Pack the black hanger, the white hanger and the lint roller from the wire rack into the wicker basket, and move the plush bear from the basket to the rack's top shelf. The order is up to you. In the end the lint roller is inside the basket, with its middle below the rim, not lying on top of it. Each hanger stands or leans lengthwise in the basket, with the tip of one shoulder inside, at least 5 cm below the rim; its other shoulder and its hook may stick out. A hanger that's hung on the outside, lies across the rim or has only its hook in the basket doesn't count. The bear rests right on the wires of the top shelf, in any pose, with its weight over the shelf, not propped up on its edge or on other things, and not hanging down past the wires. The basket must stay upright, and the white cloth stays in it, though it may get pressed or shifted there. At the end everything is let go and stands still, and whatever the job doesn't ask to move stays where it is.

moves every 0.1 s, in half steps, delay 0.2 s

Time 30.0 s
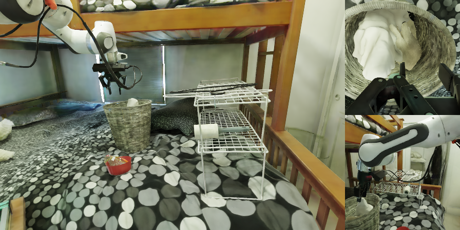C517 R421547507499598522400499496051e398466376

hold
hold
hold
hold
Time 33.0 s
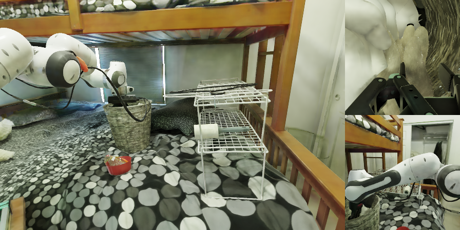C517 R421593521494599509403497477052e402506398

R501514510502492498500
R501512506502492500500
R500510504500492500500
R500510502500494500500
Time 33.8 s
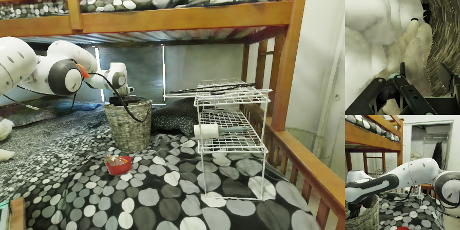C517 R422594524495599510403498474052e401511400

R498506500
R498506500502500502460
R498506500502500502460
R496508500502500502460
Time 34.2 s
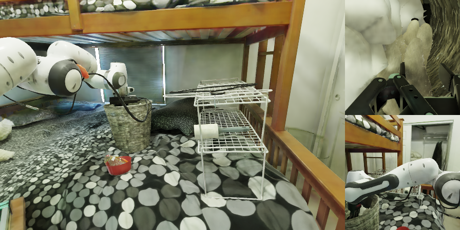C517 R422594524496599510403498474050e401512400

R488508499502498504461
R486510498502498504467
R486510498502498504468
R486510498502500504469
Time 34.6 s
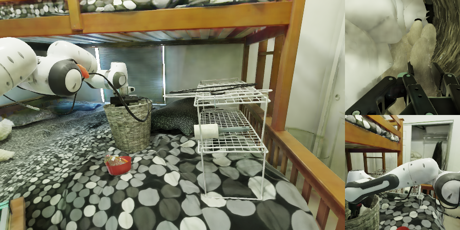C517 R423594524496599510403499474031e402512400

R486510498502500504470
R486510498
R486510498
R486510498
R486510498
R485474492506500503490
R483440486512500503490
R484404478518500502490
R486374466520502502490
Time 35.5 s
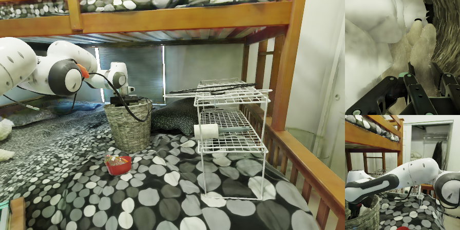C517 R423593524497599511403500474029e402510399

R491352451520510502490
R497344437520516504490
R506344426521528506490
R513346421521536506490
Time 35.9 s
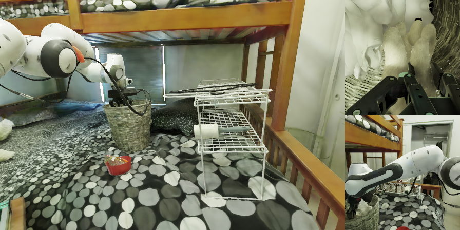C517 R422579526498598521403503474029e402496395

R514352415523542507490
R512354415523546507490
R512356415523548507490
R512358415523548509490
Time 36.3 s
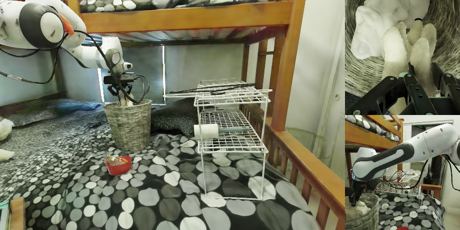C517 R426557522501595532401504489029e401477385

R513358417525548509490
R513360419527548507490
R513362421527548507490
R511364423527548507490
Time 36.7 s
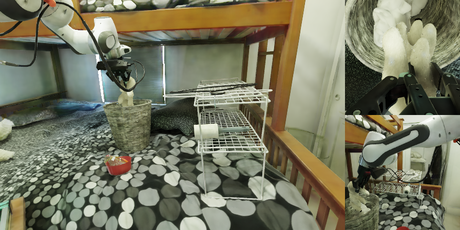C517 R430536515507591541401503511029e398464373

R503406434519534506490
R496448447512522503490
R493484459506512501490
R493500469504508500490
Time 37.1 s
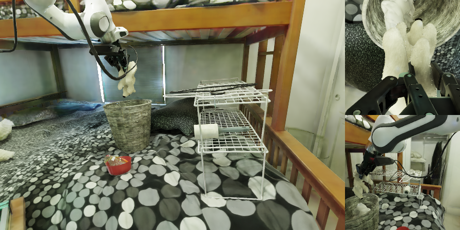C517 R433517509513586549404497530029e394456363

R493502475504506500490
R495498477506506499490
R493498475
R493506475
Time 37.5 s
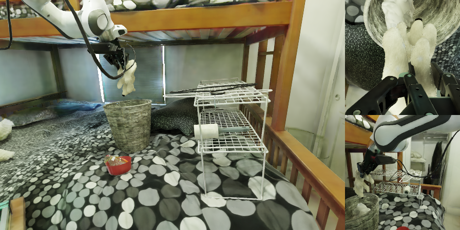C517 R433516508514585550405496532029e394454360

R492514479
R497518488
R500516496
R502510502
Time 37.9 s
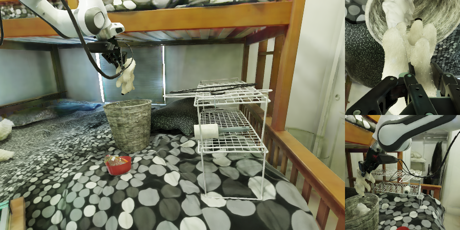C517 R432514505515584551406496534029e392452357

R501502506
R501498508
R501498508
R501498508
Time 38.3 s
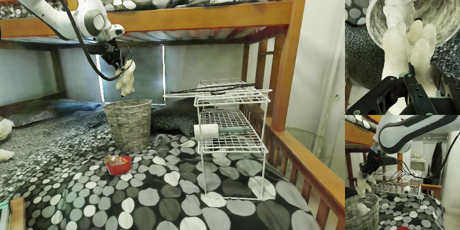C517 R432516504515585551406496534029e392452357

R501498508
R501498508
R501498506
R501498506
R501500506
R501500506
R502502504
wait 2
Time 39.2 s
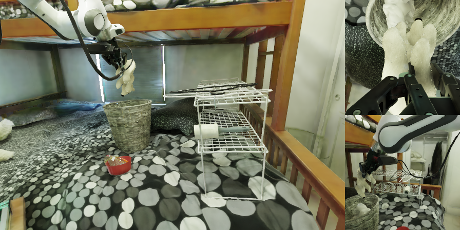C517 R432516505515585551406496534029e392452357

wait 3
R527492493507508507490
R557484490515518512490
R568482487519520514490
R580480485524524519490
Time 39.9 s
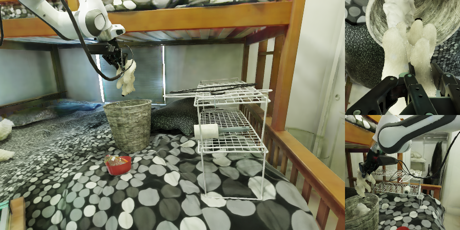C517 R433516505515584552406495535029e393453357

R581480481528526521490
R567484481524524519490
R569486478524524519490
R571484476526526519490
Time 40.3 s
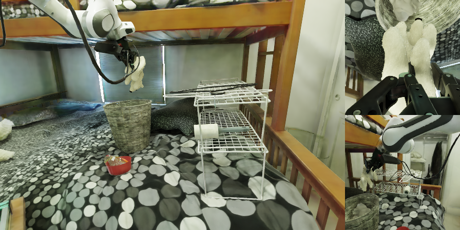C517 R446512505516579559412484545029e395453357

R561486477524522517490
R569484474526524517490
R575482474528526519490
R565486475524522515490
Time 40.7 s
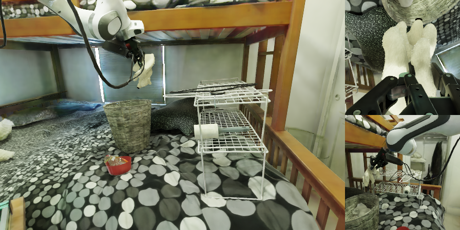C517 R457509504517574566421471553029e397453356

R571486474524522515490
R575486476526524517490
R565488479523522515490
R571488480524524515490
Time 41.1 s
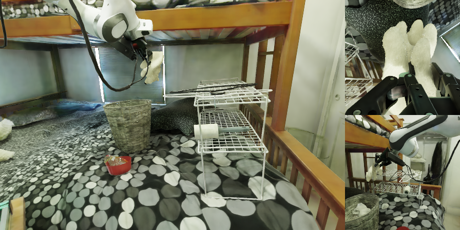C517 R469505501520567572431457559029e399453355

R576486484526524515490
R570486488525522513490
R580488491525522513490
R587486494526526515490
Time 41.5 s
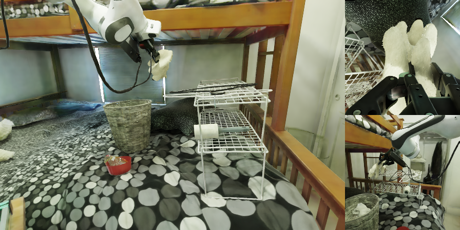C517 R479503499523560577444444561029e401453355

R579488497523522515490
R587490500524524515490
R592492504526526517490
R584494505524524515490
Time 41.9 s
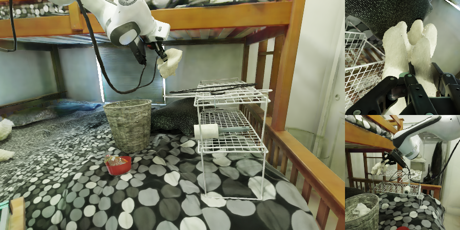C517 R490501497528554580456433560029e404455357

R590498508524524515490
R596500509526526517490
R588500508524524517490
R593502511526526519490
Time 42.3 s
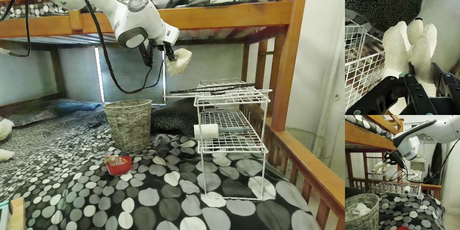C517 R502501497533548581469424557029e409459360

R597504513528530521490
R587504514526528521490
R593506514528528521490
R599506515530530523490
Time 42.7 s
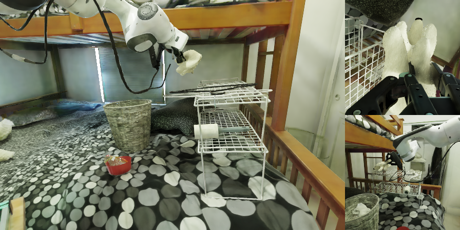C517 R514502498539542582483416552029e415464364

R591504510528528521490
R597506511528530521490
R603506512530530523490
R595504511526528521490
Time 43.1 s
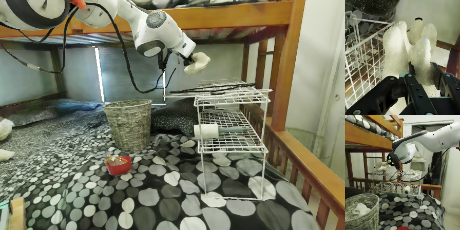C517 R526503500544538581497410544029e420472370

R587520516524526517490
R574530522521520514490
R566536523517518512490
R554530518513514508490
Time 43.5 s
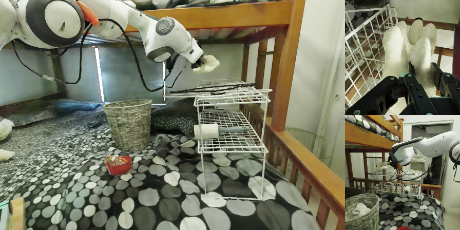C517 R538506501550534579511406533028e425481375

R540528517509510505490
R531524514508506503490
R525520509506504501490
R522518504506504501490
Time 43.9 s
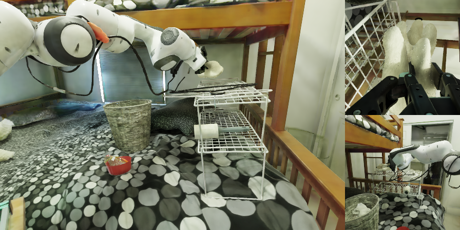C517 R543512505553533578517406528028e428491380

R520516502504504500490
R520516500504504502490
R518514500504504502490
R518516498504504502490
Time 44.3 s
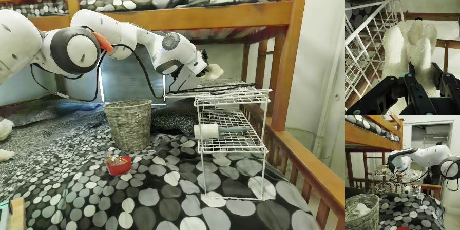C517 R545515506553532578516405528028e429497382

R519514496
R517508496
R515504494
R515500492
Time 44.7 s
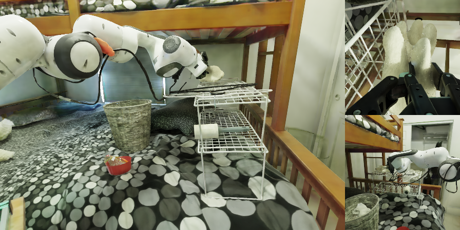C517 R545517507553532578517405527028e430499383

R513500491
R513500491
R513502491
R511502493
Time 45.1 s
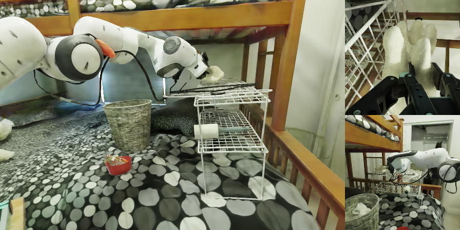C517 R546518507553531578517405527028e430500383

R507502495
R502502496
R500500498
hold
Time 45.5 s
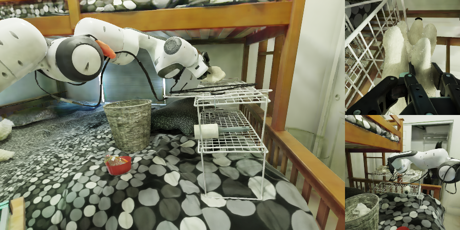C517 R547518507554531578518405526028e430501383

hold
hold
R498498500500500500521
R500498500500500500521
R498498500500500500521
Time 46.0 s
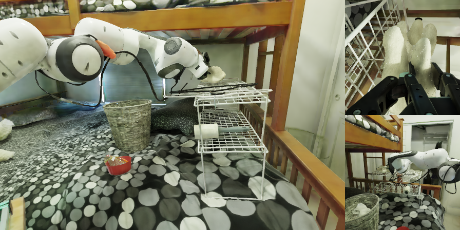C517 R547518506554531578518405526028e430501383

R498500500500500500514
R498502500500500500505
hold
hold
